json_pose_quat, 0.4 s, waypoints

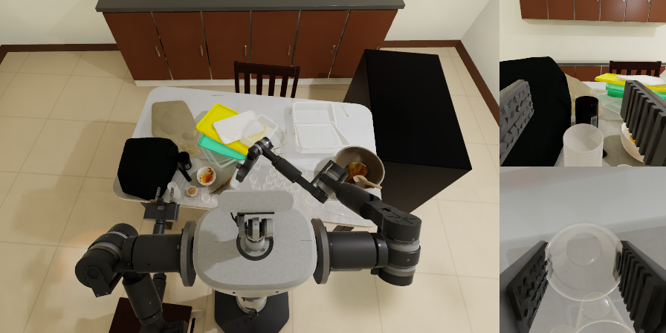R 530 38 43, 11 18 -98, 84 -54 0, 40. L 373 397 200, 99 -7 12, -7 -100 0, 56. Camera -179 15 1399, 49 -1 -87, -2 -100 0
{"right": {"position": [0.530, 0.038, 0.043], "rotation": [0.051, -0.874, -0.475, -0.091], "gripper": 0.040}, "left": {"position": [0.373, 0.397, 0.200], "rotation": [0.024, 0.661, -0.023, 0.749], "gripper": 0.056}}

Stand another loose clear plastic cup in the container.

{"right": {"position": [0.529, 0.038, 0.040], "rotation": [0.051, -0.875, -0.472, -0.091], "gripper": 0.055}, "left": {"position": [0.373, 0.397, 0.199], "rotation": [0.024, 0.662, -0.023, 0.749]}}
